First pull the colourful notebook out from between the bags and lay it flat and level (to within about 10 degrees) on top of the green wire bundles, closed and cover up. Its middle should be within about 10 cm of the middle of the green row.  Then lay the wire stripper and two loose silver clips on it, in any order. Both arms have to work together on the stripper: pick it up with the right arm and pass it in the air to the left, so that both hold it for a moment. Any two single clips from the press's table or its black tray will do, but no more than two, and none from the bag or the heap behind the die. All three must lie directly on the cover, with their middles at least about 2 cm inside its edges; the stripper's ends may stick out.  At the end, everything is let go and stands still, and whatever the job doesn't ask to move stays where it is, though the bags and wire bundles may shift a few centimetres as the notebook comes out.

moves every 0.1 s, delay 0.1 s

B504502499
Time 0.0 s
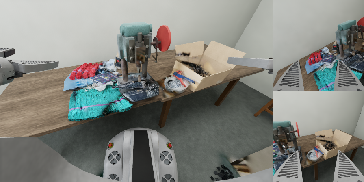C542 R592540339502537593600501497119e615567221 L420537339495534594595530494119e401547197 E500542

B508505500
B513507500
B516510499
B518511499
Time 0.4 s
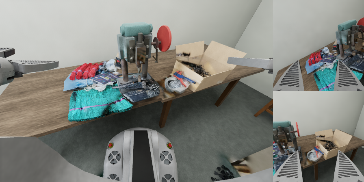C542 R592540339502537593600501497119e615567222 L420537340495534594595530494119e400547198 E500542

B518512500
B518512500
B518512500
B518512500
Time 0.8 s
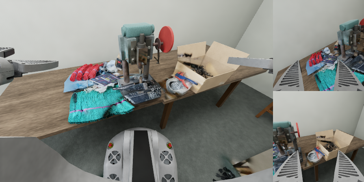C542 R593542334501537593600501498119e617570217 L420539333494534594595530495119e403550191 E500542

B519511500
B519511500
B519511500
B519512500
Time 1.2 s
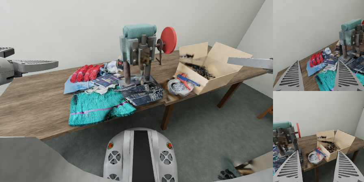C542 R591542336501537593600501498119e615570218 L418539334494534594595530495119e401550192 E500542

B518512500
B518512500
B518512500
B518512500
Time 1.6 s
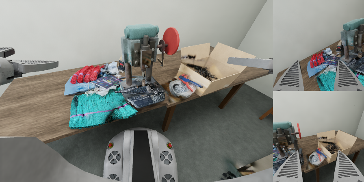C542 R589542334501537593600501498119e614570217 L417539333494534594595530495119e400550191 E500542

B519512499
B519512499
B519512500
B519512500
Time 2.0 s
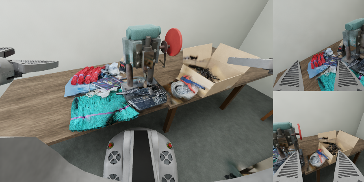C541 R592547333503537593600501497119e614575215 L419544334496534594595530493119e400555192 E500542

B518512500
B518511500
B518511500
B518511500
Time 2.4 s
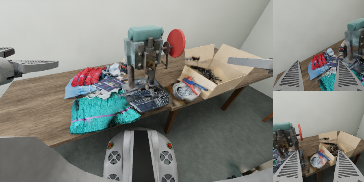C542 R590540334503537593600501496119e612568216 L418537336496534594595530493119e397548194 E500542

B519512500
B519512500
B519512500
B519512500
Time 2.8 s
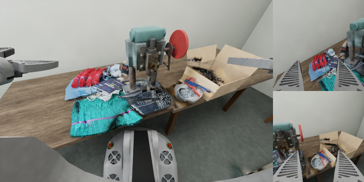C542 R593536335502537593600501497119e616564217 L420533335495534594595530494119e401544193 E500542

B518512500
B518512500
B518512500
B518512500
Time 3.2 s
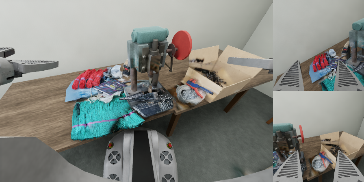C541 R589538334502537593600501497119e613566216 L417535334495534594595530494119e398546192 E500542

B519511500
B514509500
B510506500
B506504500
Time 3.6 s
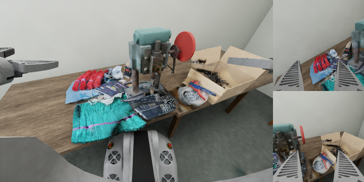C542 R591537333502537593600501498119e614565215 L418534332495534594595530494119e400545190 E500542

hold
hold
hold
hold
L500508505501503503460
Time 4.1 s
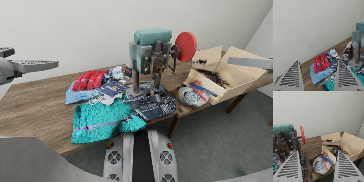C542 R587541336503537593600501497119e609568218 L414538337496534594595530493119e395550196 E500542

L501515510502507506460
L500526517506513513460
L503522515505511509460e548445422
L508545518505518518460e537432427
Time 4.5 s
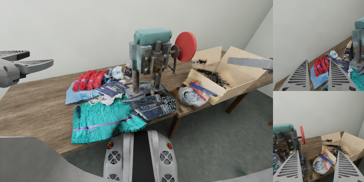C542 R587541336503537593600501497119e609568218 L413540342499530596594534490055e399557197 E500542

L512566522505526528478e513440454
L515584527507533535494e489456483
L520606530507539542500e470473510
L529629531506543547500e456488536
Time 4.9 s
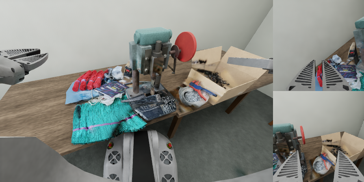C542 R587541336503537593600501497119e609568218 L408540352507518598588545486021e402547187 E500542

L539646530504546549500e447501559
L545653529503547549500e444509579
L543647529504546546500e445512597
L536631530505544543500e450510611
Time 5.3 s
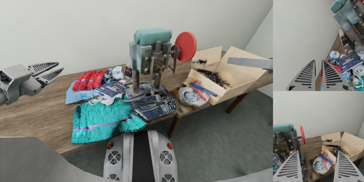C542 R587541336503537593600501497119e609568218 L411566365531515594557576469021e390547201 E500542

L525611532507540538500e460505620
L514590536509535534500e474502624
L509574539509529528500e489505617
L505558543509523522500e503507607
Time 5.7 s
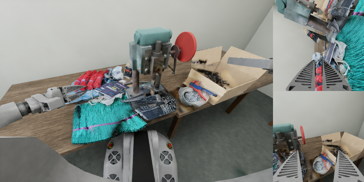C542 R587541336503537593600501497119e609568218 L422606374560528575506592461021e379551236 E500542

L507543542507514514500e511509584
L511533540506509508500e514508567
L510514529504503502500
L508504518
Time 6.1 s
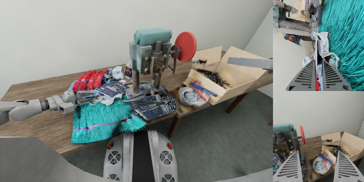C542 R587541336503537593600501497119e609568218 L426626387567535565482593469021e382555265 E500542

L505506505
L501504502
L500502500
L500504499
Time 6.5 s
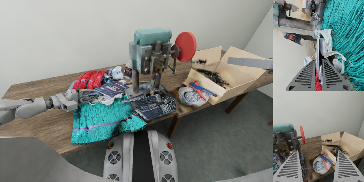C542 R587541336503537593600501497119e609568218 L427626390568533566483594470021e384556269 E500542

L500504498
L500504498
L500503499
L500503499
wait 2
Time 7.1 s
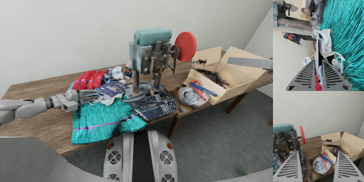C542 R587541336503537593600501497119e609568218 L427627390568534566483594470021e384556269 E500542

hold
L504502504
L508504507
L511504511
L512505513
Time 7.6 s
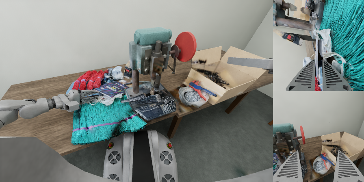C542 R587541336503537593600501497119e609568218 L430629391568534565483594469021e385557270 E500542

L512505514e505500515
L513504515e505499515
L508500515
L508499513
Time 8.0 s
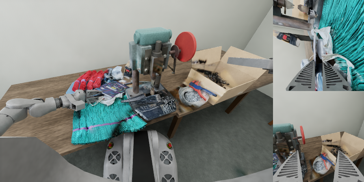C542 R587541336503537593600501497119e609568218 L435632395568534565482593469021e387558275 E500542

L505500507
L502498503
L500498501
hold
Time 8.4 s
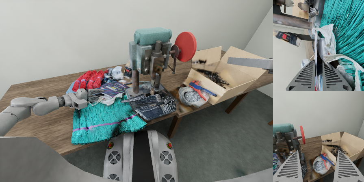C542 R587541336503537593600501497119e609568218 L436632398568534565483594469021e388558277 E500542

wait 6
L500500501500500500479
L500500501500500500479
L500501500500500500494
L499501500500500500494
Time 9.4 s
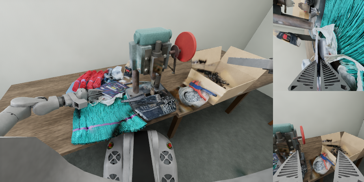C542 R587541336503537593600501497119e609568218 L436631398568534566483594470007e388558277 E500542

L499501500500500500494
hold
L501502499
L501502499
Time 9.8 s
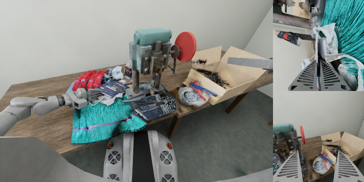C542 R587541336503537593600501497119e609568218 L436631398567533566483594470007e388558277 E500542

L501502499
L501502499
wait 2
R503509505498499500460 L497493495502501499494
R506518509497498499460 L493486492504501497494
R512535518495496498460 L484476474504498497494
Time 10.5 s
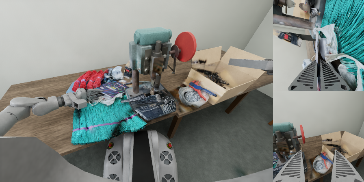C542 R587543337502538592600501498087e609569219 L436630397568532566484594472006e387558274 E500542

R517549525493494497460e487519518 L477470460503495497494
R520555528492494497466e491510505 L478476442501495499494
R519561528490493497490 L480486435499495500494
R512544517492495499500 L490497455498497500494
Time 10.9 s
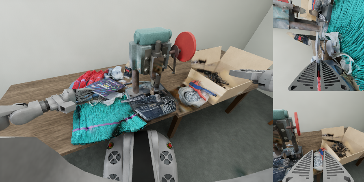C542 R594560347497546589600497505030e605575224 L426616383565525572488597477006e380553255 E500542

R513549518491495498500 L496504456499495499494e493480456
R509533512494497498500e505490486 L496495471502495498494e496485465
R510537516494496498500e513480481 L496496454502492498494
R516553523492494497500 L496497441504487497494
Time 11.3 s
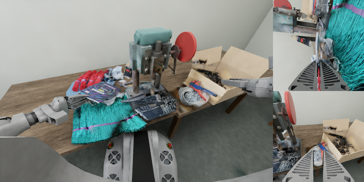C542 R598574353493553584599495510030e605574223 L424615370561525575490597476006e377547239 E500542

R518564526490493497500 L501505427505483495494
R517562528492494497500e524474507 L512512427505483495494
R515561530493495497500e521478514 L518507435507483495494e542502427
R510556526495497498500 L530508444508484495494e545506443
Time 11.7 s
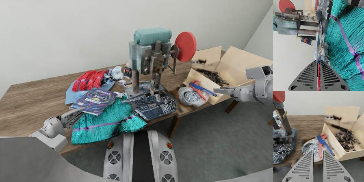C542 R604600364488563577598494520030e613566222 L427616343544515588498599484006e388548205 E500542

R507546524498498498500 L536509451508485496494
R504528520 L538508457508486497494
R503515514 L536509460508487498494
R502505508 L529518471507490498494
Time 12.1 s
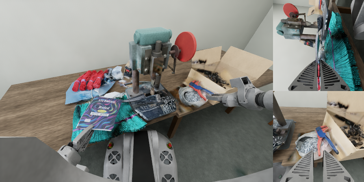C542 R606617372487566574597493523030e616564227 L444621322529504596504600495006e406553188 E500542

R502501504 L522528481505492498494
R502499503 L513529495503494500494
R501500502 L507529503502496500494
L501521507e503521517
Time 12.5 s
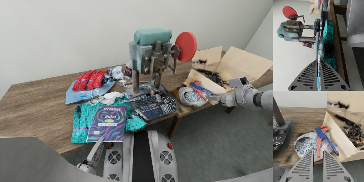C542 R606618373487566574597493523030e616564228 L455633315521499598506600500006e419562186 E500542

L500515507e499515514
L496505505
L496502503
L496500501
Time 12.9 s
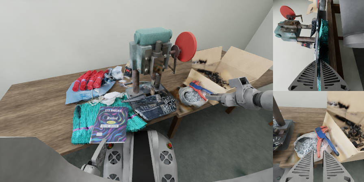C542 R606618373487566574597493523030e616564228 L456638316521498598506600501006e420568191 E500542

L496499501
L496499501
L496499501
L496499501
L497499501
L498500501
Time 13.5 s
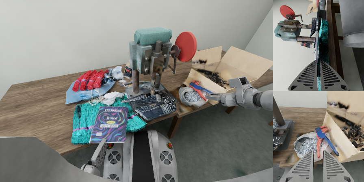C542 R606618373487566574597493523030e616564228 L456638316520498598506600501006e420568191 E500542

hold
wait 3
R499505507499501500500 L500500500500500500516
R498511514 L500500500500500500516
R496515522499501501500 L499500493499501500514
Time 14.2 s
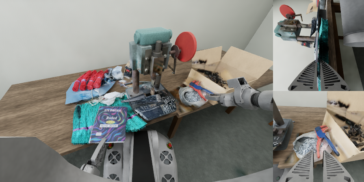C542 R606620375488567574597493522030e616565230 L455638316520498598506600501012e419567191 E500542

R496517528 L497500485498501501500
R498510525 L496501476496501501500
R500503520 L497501471495500501500
R501501510 L497501475496500500500
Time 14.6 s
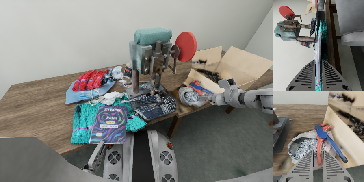C542 R604628383488567573597494522030e616566238 L454638311520501598505600498020e418564188 E500542

R501498504 L498501481497500500500
L499500491
L501499496
hold
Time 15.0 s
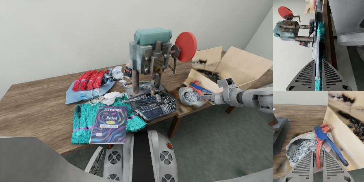C542 R605628384488567573597494522030e616567240 L453639305520504598505600495020e418560185 E500542

hold
hold
R500499501499500500470
R500500500499500500470
R500501500499500500488
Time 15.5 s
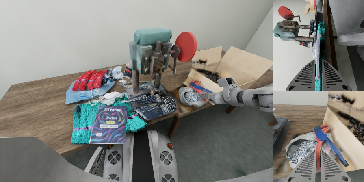C542 R605627385488567573597493522012e616567240 L453639305520504598505600495020e418560185 E500542

R499502499499500500489
R499502499499500500489
hold
hold
